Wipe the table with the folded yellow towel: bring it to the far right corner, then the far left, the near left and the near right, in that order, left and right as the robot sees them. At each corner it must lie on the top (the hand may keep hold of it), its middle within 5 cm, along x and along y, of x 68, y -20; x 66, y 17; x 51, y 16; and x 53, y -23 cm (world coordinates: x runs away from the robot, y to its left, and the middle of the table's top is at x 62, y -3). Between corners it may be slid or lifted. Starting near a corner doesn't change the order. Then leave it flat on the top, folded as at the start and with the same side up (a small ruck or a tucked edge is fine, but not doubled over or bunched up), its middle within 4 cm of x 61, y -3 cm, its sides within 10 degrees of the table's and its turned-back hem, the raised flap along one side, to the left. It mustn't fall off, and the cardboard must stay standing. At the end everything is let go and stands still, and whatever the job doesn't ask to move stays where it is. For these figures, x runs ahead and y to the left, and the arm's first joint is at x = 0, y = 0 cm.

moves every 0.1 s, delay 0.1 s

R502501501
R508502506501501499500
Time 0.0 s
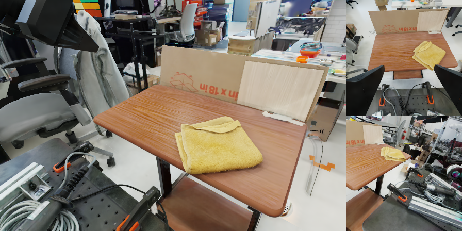C532 R460518332547567558577501436087

R518504511501503498500
R527507516502505496500
R535511520502507496500
R541512522503508495500
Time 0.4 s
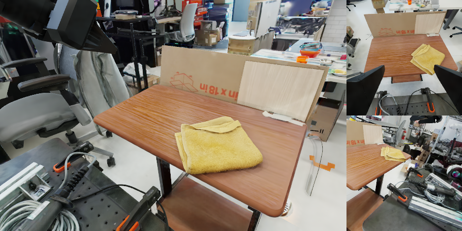C532 R468520338551564557574500433086

R546517523503509494500
R549521523504509493500
R551526521504510493500
R552530518504511493500
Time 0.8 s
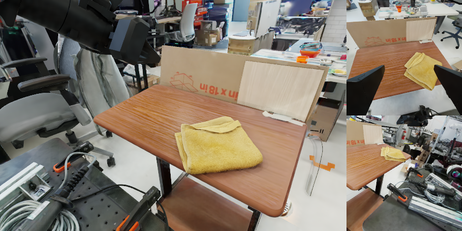C532 R486529347563557553566497425086

R551533516504511493500
R549537512504511493500
R547538507505512493500
R542538503505511492500
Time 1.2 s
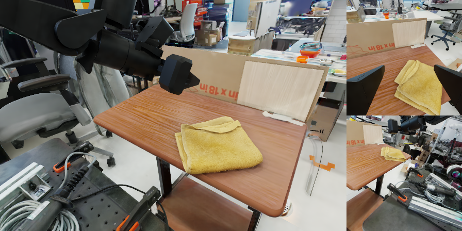C532 R506544352575548545553496415086

R537539498505511493500
R532539495504510494500
R527536493504510494500
R521533492504508495500
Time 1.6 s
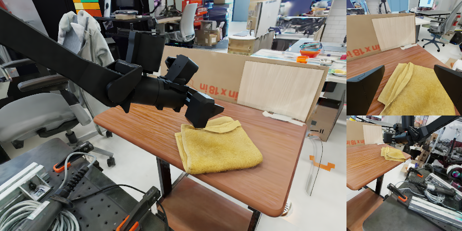C532 R521560351585539535539496408086

R517528491503507495500
R513523492503506496500
R508517493502505497500
R505509496502503498500
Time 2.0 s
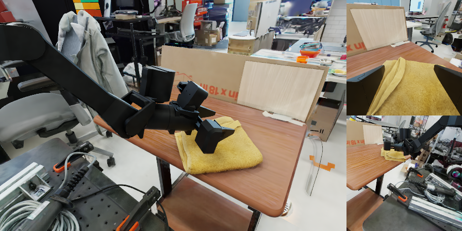C532 R527571347590532528531498405086

R502503499
hold
hold
hold
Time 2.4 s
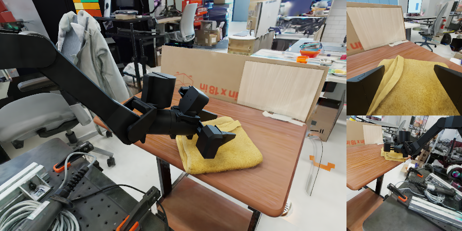C532 R527573347591531527529498404086

R500497500
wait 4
R500505502
R500509505
R500513504
R500514503
R501515501
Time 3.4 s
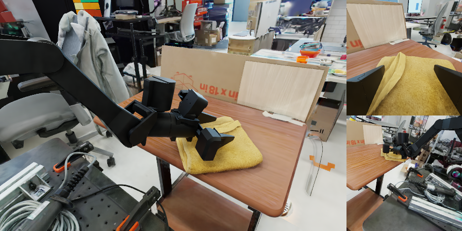C532 R527576348591531527529499404086

R500516501
R500514500
R504510502499496501500
R508506507498492501500
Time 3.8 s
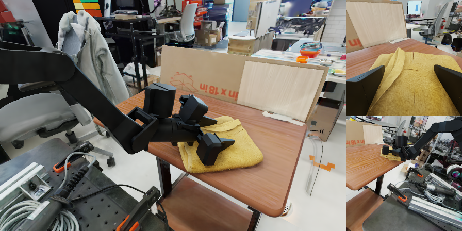C532 R528579349592528528529500404086

R510505509498491501500
R510505508499491501500
R510506508499491502500
R510506509499491502500
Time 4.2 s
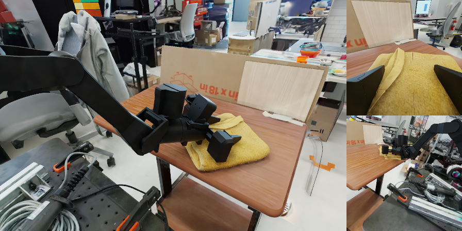C532 R532579352588529539540500409086

R510505509499491501500
R511505508499492501500
R511504508499491501500
R510505509499491501500
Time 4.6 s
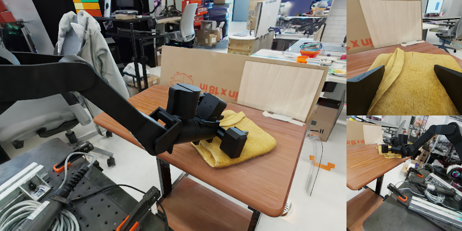C532 R537579356582529549551501414086

R510504509499491500500
R510505509498491501500
R510505508499492501500
R508506507499493501500
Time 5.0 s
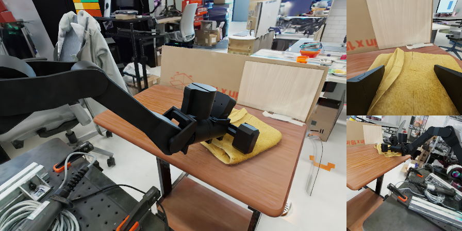C532 R541579360575529559561501421086

R505505505499495501500
R505505505499495501500
R506505505499494501500
R507505504499495501500
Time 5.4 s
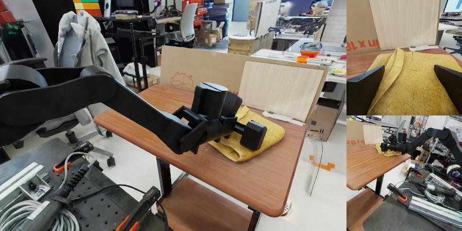C532 R544579363571529564567501426086

R505506504499495501500
R504505504499496501500
R504505503499496501500
R504506502499496501500
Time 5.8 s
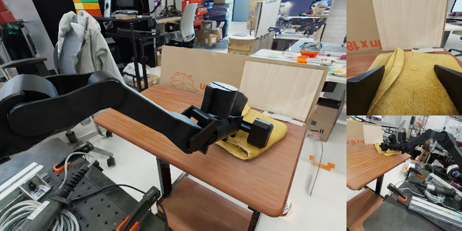C532 R547579365566530569572501431086

R503505503499497501500
R502506501
R502506501499498501500
R502505502
